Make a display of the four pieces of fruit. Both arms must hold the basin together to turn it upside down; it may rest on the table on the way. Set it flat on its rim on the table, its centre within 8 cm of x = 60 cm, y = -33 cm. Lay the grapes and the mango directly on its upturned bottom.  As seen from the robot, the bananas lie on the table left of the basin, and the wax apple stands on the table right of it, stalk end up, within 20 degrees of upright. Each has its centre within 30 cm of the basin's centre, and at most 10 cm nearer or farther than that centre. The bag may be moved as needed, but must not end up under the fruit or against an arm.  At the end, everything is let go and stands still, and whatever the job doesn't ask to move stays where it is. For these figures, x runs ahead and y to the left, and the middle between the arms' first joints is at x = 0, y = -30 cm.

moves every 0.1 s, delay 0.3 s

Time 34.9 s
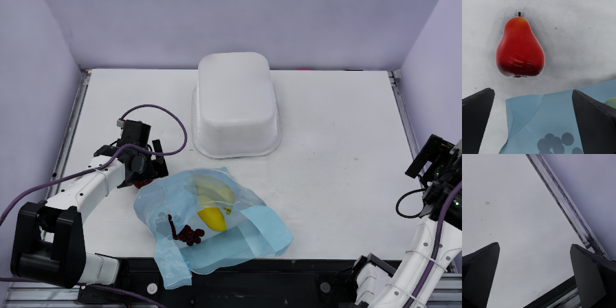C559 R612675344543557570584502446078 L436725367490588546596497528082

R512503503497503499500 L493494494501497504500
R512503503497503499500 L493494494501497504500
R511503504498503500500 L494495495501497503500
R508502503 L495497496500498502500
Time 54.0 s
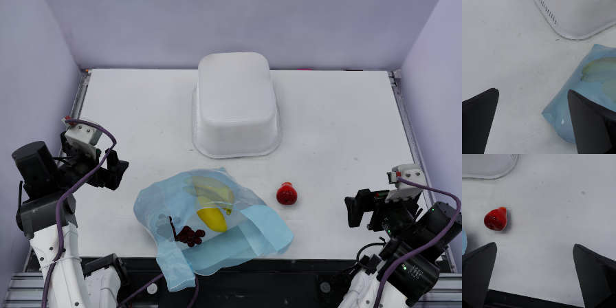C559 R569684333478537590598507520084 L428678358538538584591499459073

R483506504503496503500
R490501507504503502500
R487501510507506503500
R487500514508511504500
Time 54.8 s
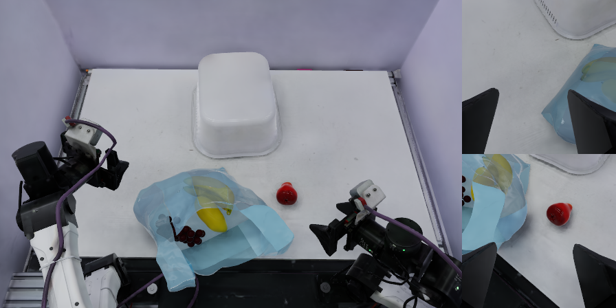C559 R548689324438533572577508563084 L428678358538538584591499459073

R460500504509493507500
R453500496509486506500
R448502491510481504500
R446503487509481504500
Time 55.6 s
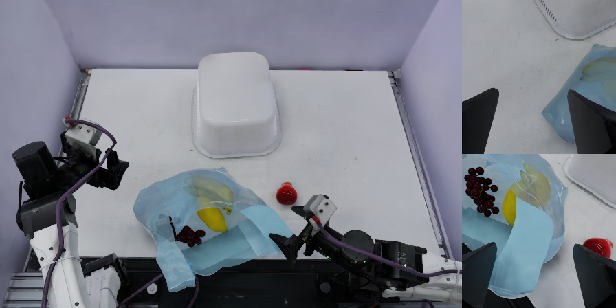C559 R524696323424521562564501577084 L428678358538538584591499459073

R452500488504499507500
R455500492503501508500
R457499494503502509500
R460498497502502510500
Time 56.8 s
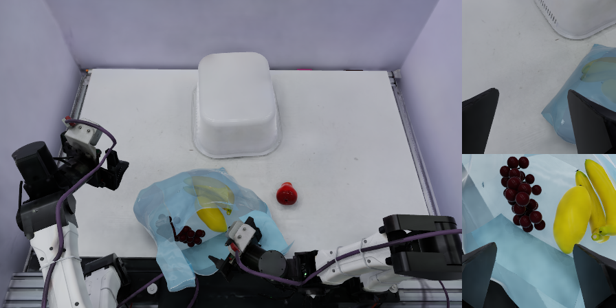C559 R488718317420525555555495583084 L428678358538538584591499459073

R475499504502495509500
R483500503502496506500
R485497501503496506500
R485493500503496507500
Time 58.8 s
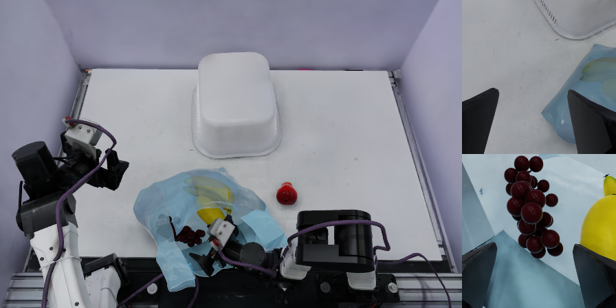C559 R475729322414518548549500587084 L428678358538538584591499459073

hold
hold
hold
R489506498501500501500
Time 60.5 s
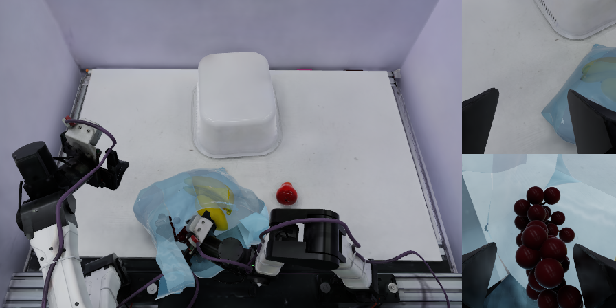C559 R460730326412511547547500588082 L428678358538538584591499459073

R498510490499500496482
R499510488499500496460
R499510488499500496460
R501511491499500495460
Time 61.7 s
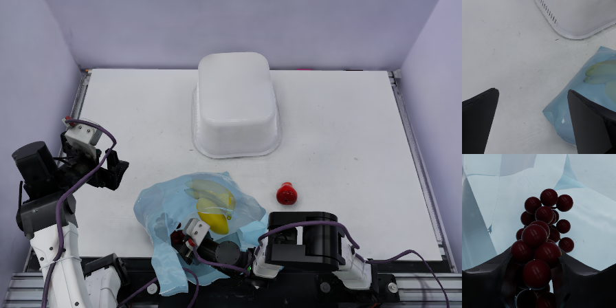C559 R458729324413510548548500588034 L428678358538538584591499459073

R503512498498499496490
R503511498499499496490
R503511498499499496490
R503510498499499496490
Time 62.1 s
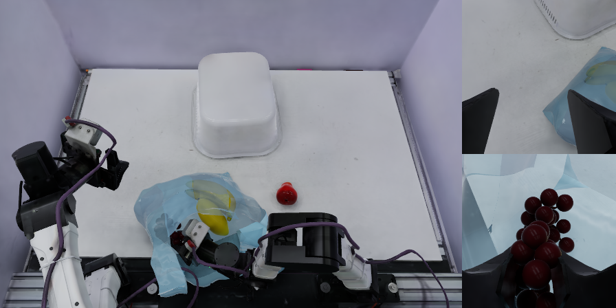C559 R458729324413510548548500587034 L428678358538538584591499459073

R503509498499499497490
R514496493499501497490
R525483489499503497490
R537464485499510497490
R544446486499516499490
R542429492500521503490
R539415497501524509490
R527430506502521511490
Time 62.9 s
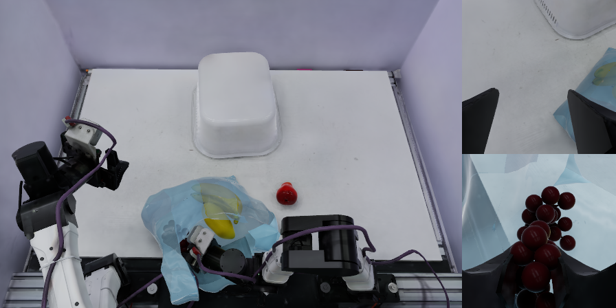C559 R465729317414519548548497588034 L428678358538538584591499459073

R528435505502520509490
R527435502501519507490
R529421496501519509490
R518421499500515514490
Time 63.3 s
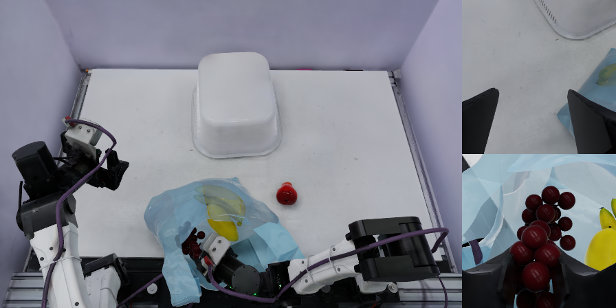C559 R476712311421520558558495581033 L428678358538538584591499459073

R520422502500517514490
R521441515500517510490
R522445520500516509490
R519448531500513512490
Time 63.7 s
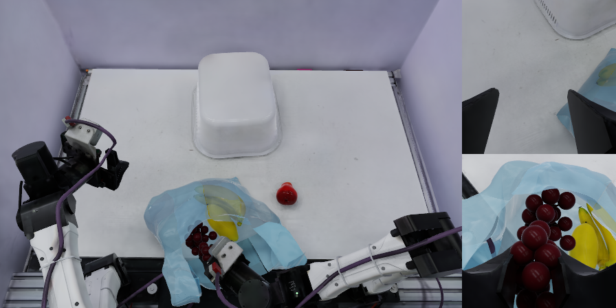C559 R482698307427519565565493575033 L428678358538538584591499459073

R516452540499512513490
R512459549499511513490
R508464551500508512490
R505466549501505512490
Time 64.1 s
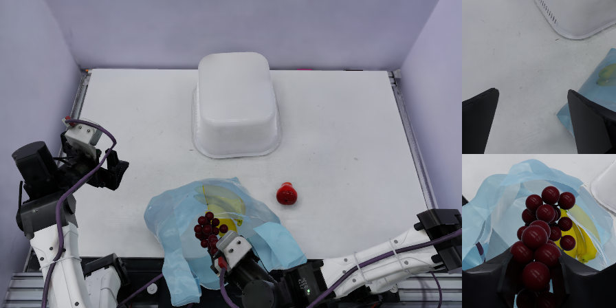C559 R488691309433520572571490569033 L428678358538538584591499459073

R504467548502503513490
R503467547502502513490
R502465547503502514490
R501461547504502515490
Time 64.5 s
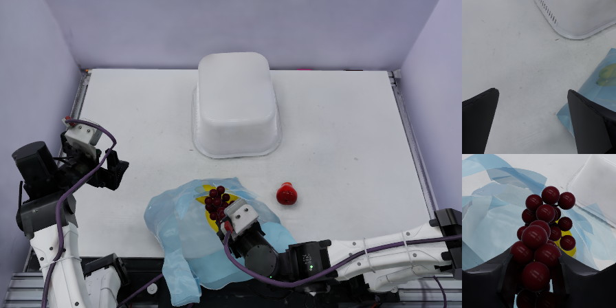C559 R492689324441522577578491562033 L428678358538538584591499459073

R500459547505501516490
R499457547506501517490
R498456548507501517490
R497454549508501517490
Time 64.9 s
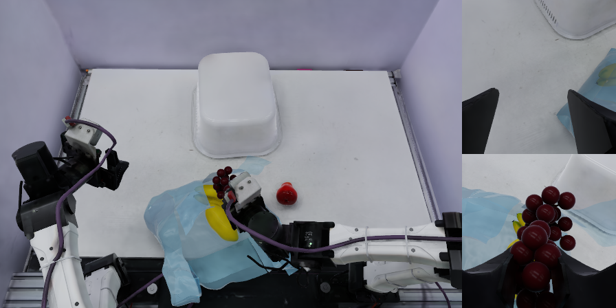C559 R496691338445526579580490559033 L428678358538538584591499459073

R496451551510501517490
R495446552511501517490
R494441553513501518490
R492439540514500518490
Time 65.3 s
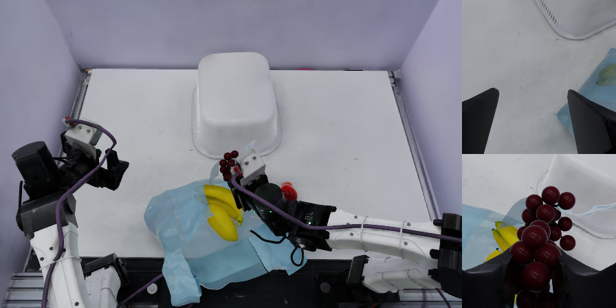C559 R499693351447529580582492557033 L428678358538538584591499459073

R494439541515501518490
R495439544515502517490
R495438539516502517490
R498439546516504516490
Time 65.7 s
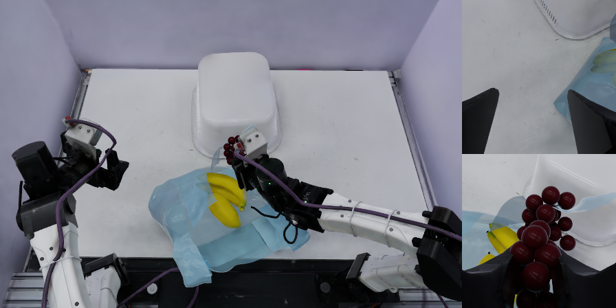C559 R501694363450531580584494555033 L428678358538538584591499459073

R499439548517504516490
R497437542518504516490
R499436534519504516490
R500435537519504516490
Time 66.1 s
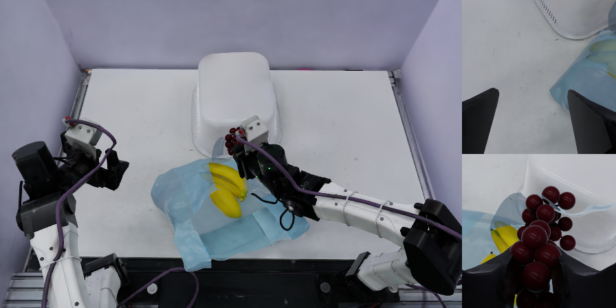C559 R501695371450533580584496554033 L428678358538538584591499459073

R499433533520504516490
R498433532520504515490
R502434540520505515490
R501434536520505514490
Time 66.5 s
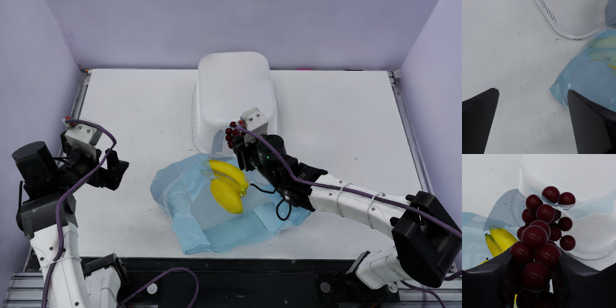C559 R502696377451533580585497553033 L428678358538538584591499459073

R501434534520505515490
R504434540520506514490
R502433536521505514490
R501433534521505514490
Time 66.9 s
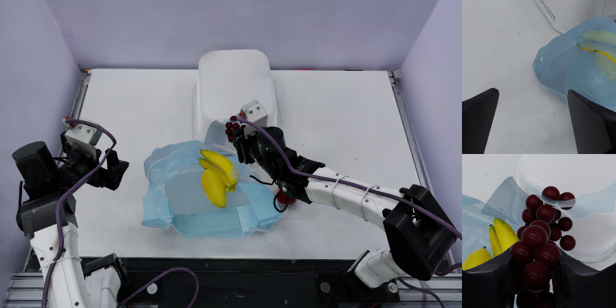C559 R502696382451533581585498552033 L428678358538538584591499459073

R502433527521504514490
R503432536521505514490
R503432536521505514490
R502432535521505514490
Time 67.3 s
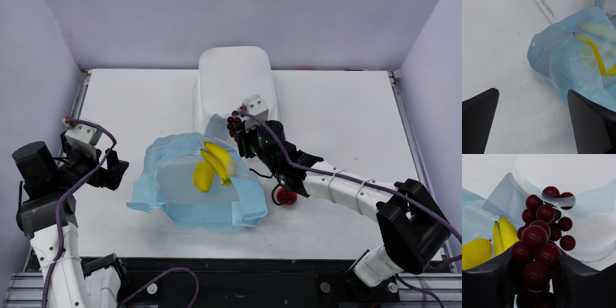C559 R503696386453533582586498551033 L428678358538538584591499459073

R503433527521504513490
R503432537521505513490
R503432536521505513490
R503433535521505513490
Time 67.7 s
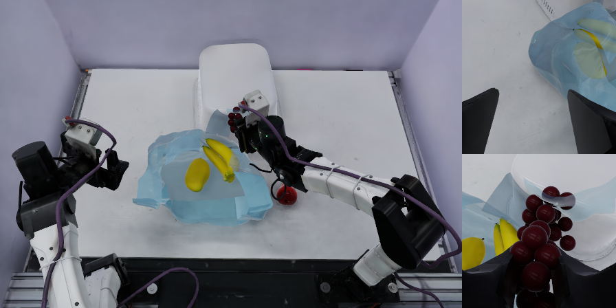C559 R503696389454533582587499549033 L428678358538538584591499459073

R508434531522506512490
R511434530522508512490
R510434530522508512490
R510434530522508512490
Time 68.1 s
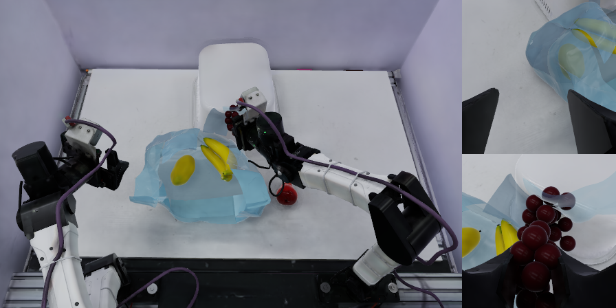C559 R501696391451533581586500552033 L428678358538538584591499459073

R512435543522509512490
R512438541521509511490
R514445552520510510490
R519455560519513508490
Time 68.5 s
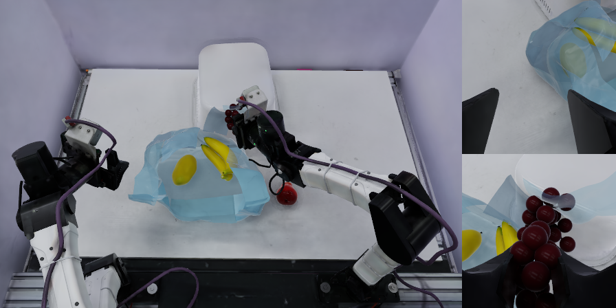C559 R501694392451532581585501552033 L428678358538538584591499459073

R523461569517514507490
R529471562516516505490
R539483566513519502490
R545493557511521500490
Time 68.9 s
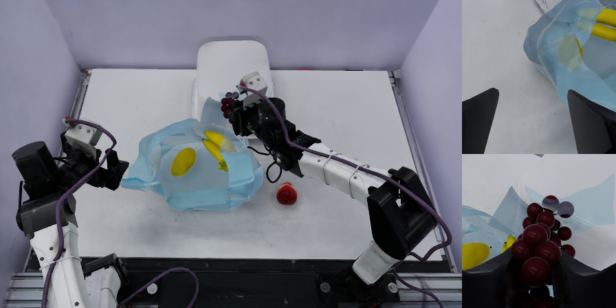C559 R497685398446524581583504555034 L428678358538538584591499459073

R548496567510523499490
R550501559509523497490
R551504555508523496490
R554504552510524494490
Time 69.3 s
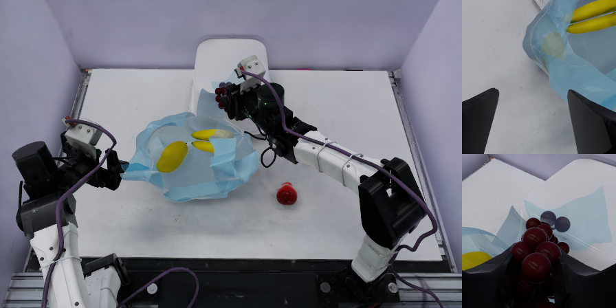C559 R494679405442516580581507558034 L428678358538538584591499459073

R556503551511525494490
R557501551511525494490
R557500551511526494490
R557500550511525494490
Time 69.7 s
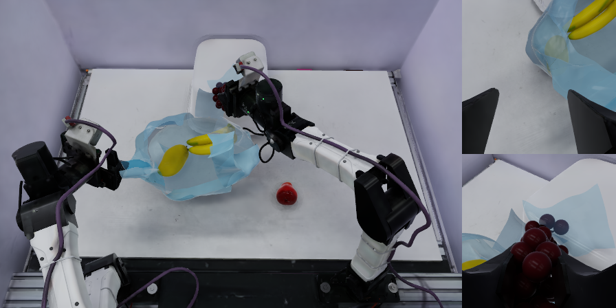C559 R492679406440517578580510559034 L428678358538538584591499459073

R557501550511525494490
R557500550512525494490
R557501550512525494490
R557501550512525494490
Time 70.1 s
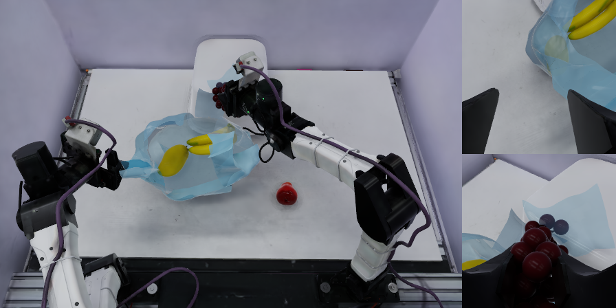C559 R492679407440518578580510559034 L428678358538538584591499459073

R557501550512525494490
R557500550512525494490
R500500500500500500490
hold
R503500502
R504492506504502502490
R503484509507503503490
R502480510509503505490
R502476512510503505490
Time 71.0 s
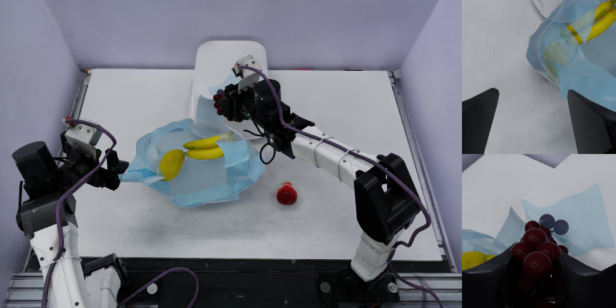C559 R493684405440525576580511559034 L428678358538538584591499459073

R501474512511503506490
R501474512511503506490
R501475511511503506490
R501475511511503506490
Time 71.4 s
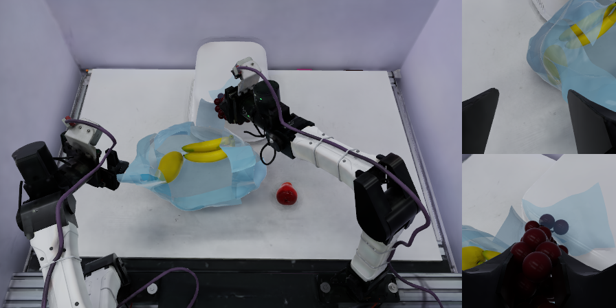C559 R493686404440528575580512559034 L428678358538538584591499459073

R501476511510503505490
R501477510510503505490
R501477510510503505490
R502478510510503505490
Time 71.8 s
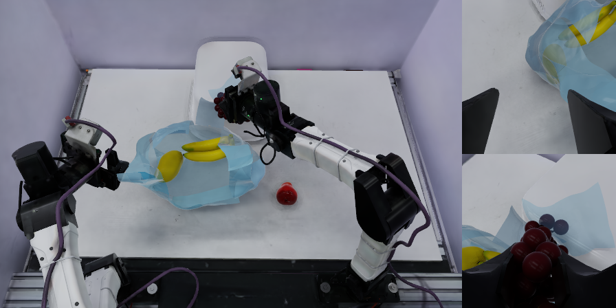C559 R493686404440527575580512559034 L428678358538538584591499459073

R502478510510503505490
R502478510509503505490
R502479510509503505490
R502479510509503505490
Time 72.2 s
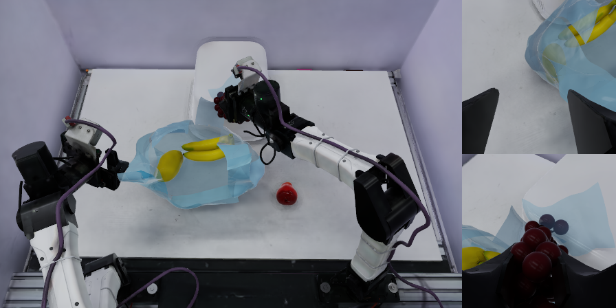C559 R493685404440527575580512559034 L428678358538538584591499459073

R502479510509503505490
R504480500509503505490
R505482490509503505490
R507484481509503504490
R507483474508503504490
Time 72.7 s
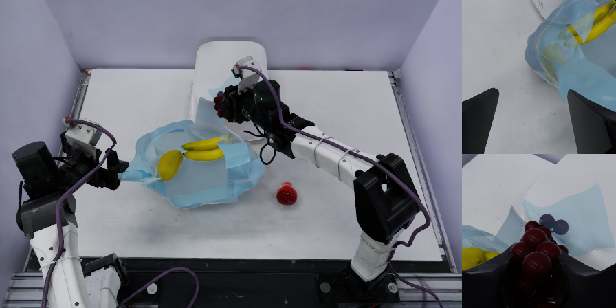C559 R493685404440526576580512559034 L428678358538538584591499459073

R504478468508501505490
R499473463509499506490
R494478456507496507490
R489486450505493506490
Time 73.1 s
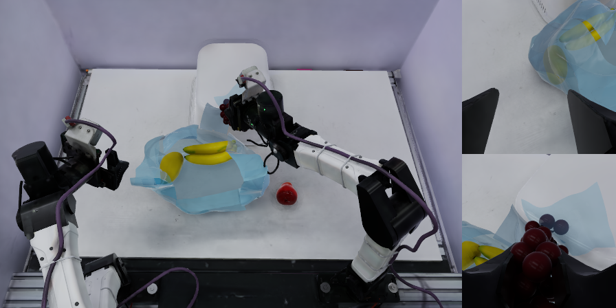C559 R498689401445527579583509555034 L428678358538538584591499459073

R488494448503492506490
R489498448502492505490
R487496459501492505490
R487496461501492506490
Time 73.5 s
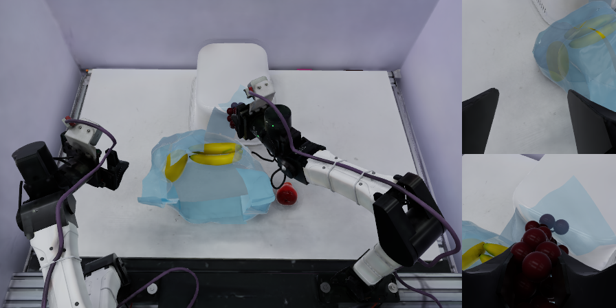C559 R501687393448522583586506551034 L428678358538538584591499459073

R487496464501492506490
R488500462500492505490
R486497467500492505490
R486494470500492506490
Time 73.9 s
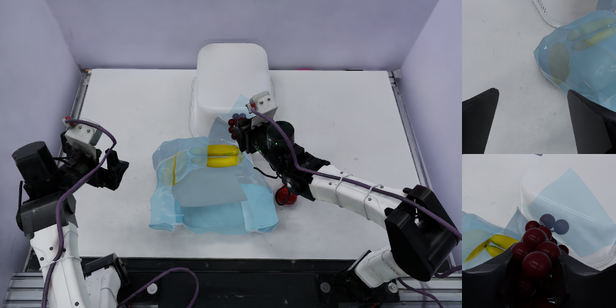C559 R503688385448520583586505552034 L428678358538538584591499459073

R487495471500492506490
R487497470499492506490
R486497470499491506490
R485497472499491506490
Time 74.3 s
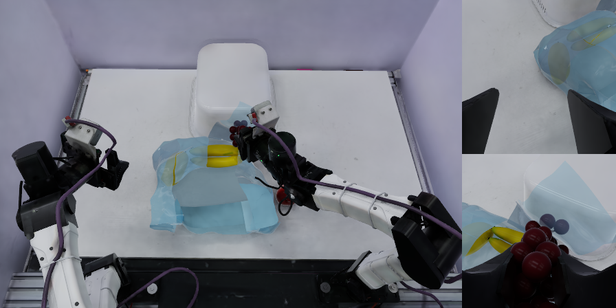C559 R503689380449520584586505551034 L428678358538538584591499459073

R486498472498492506490
R486498472498492505490
R485497474498492506490
R485497477498491506490
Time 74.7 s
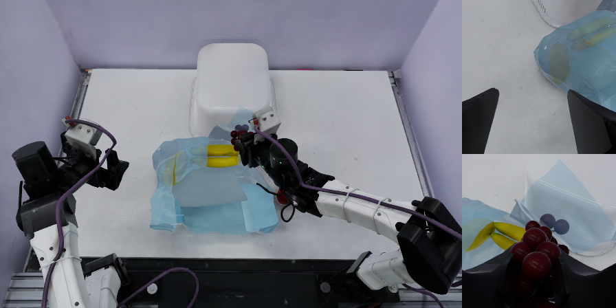C559 R504690377449519584586504551034 L428678358538538584591499459073

R486498480498491505490
R485499480497491505490
R485498480498491505490
R485498480498491505490
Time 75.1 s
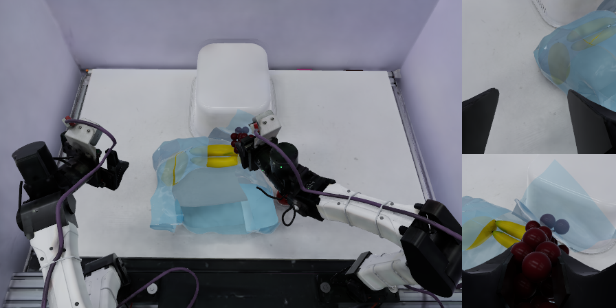C559 R504690375449518584586504551034 L428678358538538584591499459073

R486498482498492505490
R489497488498494504490
R493498494499496503490
R496500497
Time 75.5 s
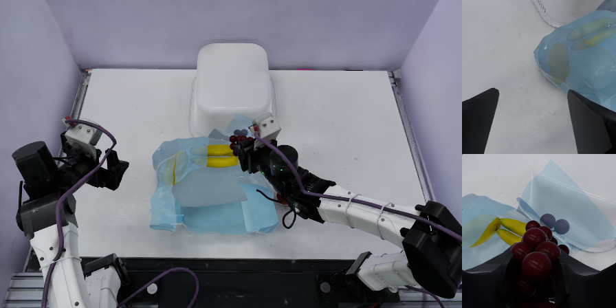C559 R503690373447518583585506553034 L428678358538538584591499459073

hold
hold
hold
hold
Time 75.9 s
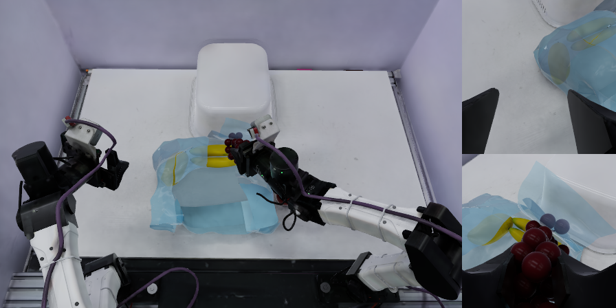C559 R500689370443517580582509557034 L428678358538538584591499459073

hold
R500505500494499495490
R500510499487499490490
R500514498481498486490
R500515499478498483490
R503524498475498481490
R505534496473498478490
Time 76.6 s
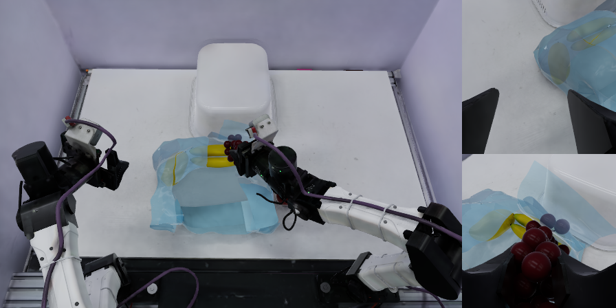C559 R500689370442522578581509558033 L428678358538538584591499459073

R509537494471498477490
R510536491471498477490
R511533487473498479490
R512531483476499480490
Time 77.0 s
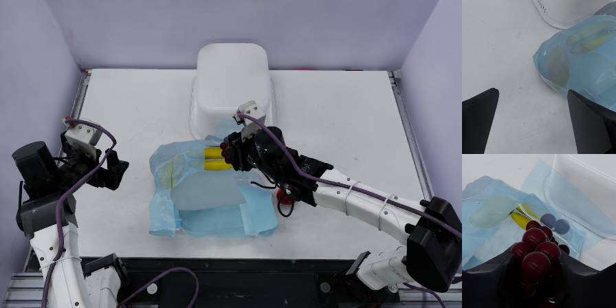C559 R497690370443542571580510559033 L428678358538538584591499459073

R511529474480500484490
R509525468484501486490
R507520465487501489490
R504514467490501491490
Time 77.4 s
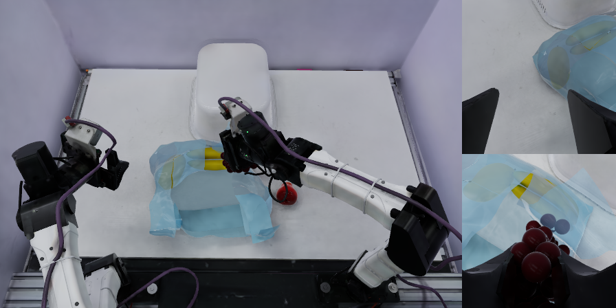C559 R496695368449563558580510559033 L428678358538538584591499459073

R506510474492502492490
R509507485495503493490
R510505489496503493490
R509504490497503494490
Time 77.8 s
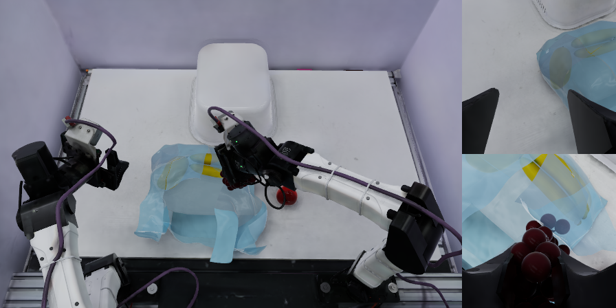C559 R495700358452572549579512560033 L428678358538538584591499459073

R509504489497503494490
R508503489497503494490
R509503489497503494490
R510503490497503494490
